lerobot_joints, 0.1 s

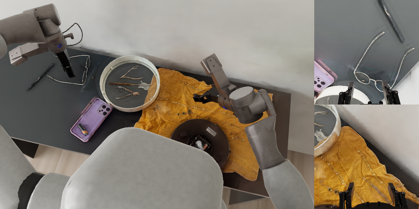R joints 22 30 -37 -100 19 62 18, 465 -75 76, 42 40 -81, 70 -72 0, 68. L joints -105 55 134 -78 134 -41 50, 427 407 98, 0 0 -100, 82 57 0, 58. Camera 19 -18 1023, 35 9 -93, 25 -97 0
{"right_j1.pos": 21.9, "right_j2.pos": 29.5, "right_j3.pos": -36.9, "right_j4.pos": -100.5, "right_j5.pos": 19.1, "right_j6.pos": 62.5, "right_j7.pos": 18.1, "right_grip.pos": 97, "left_j1.pos": -104.6, "left_j2.pos": 55.3, "left_j3.pos": 134.3, "left_j4.pos": -77.7, "left_j5.pos": 134.1, "left_j6.pos": -40.8, "left_j7.pos": 50.2, "left_grip.pos": 83}

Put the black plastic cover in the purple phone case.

{"right_j1.pos": 16.7, "right_j2.pos": 29.5, "right_j3.pos": -30.6, "right_j4.pos": -102.7, "right_j5.pos": 21.1, "right_j6.pos": 64.3, "right_j7.pos": 12.2, "right_grip.pos": 97, "left_j1.pos": -104.6, "left_j2.pos": 55.3, "left_j3.pos": 134.3, "left_j4.pos": -77.7, "left_j5.pos": 134.1, "left_j6.pos": -40.8, "left_j7.pos": 50.2, "left_grip.pos": 85}
